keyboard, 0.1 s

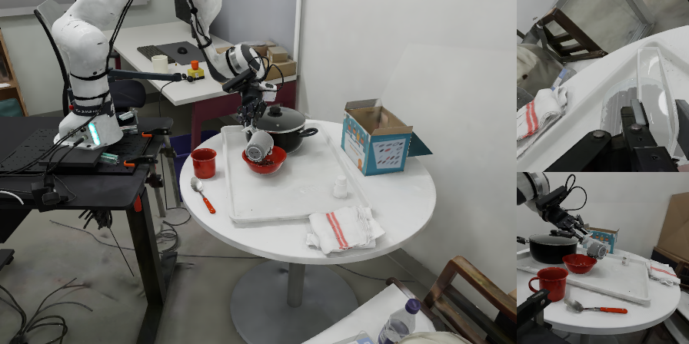R -23 586 1224, -3 36 -93, -77 59 25, 24. Camera 767, 0 53 85, 100 -1 0

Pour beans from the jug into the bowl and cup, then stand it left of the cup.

> d3 f1 j3 x24
